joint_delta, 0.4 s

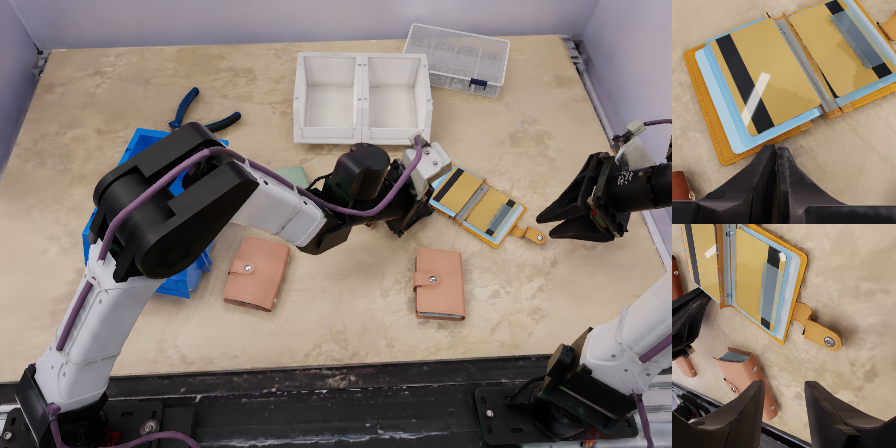R joints -35 99 58 -50 -40 -6, 264 -358 70, 35 53 -77, -37 -68 -64, 28. L joints -53 134 74 38 12 6, 331 -185 18, 37 -85 -36, -92 -40 0, 0. Camera -119 -15 702, 53 -2 -85, -4 -100 0

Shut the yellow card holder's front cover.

R520461523506594563501 L499500500500500500500
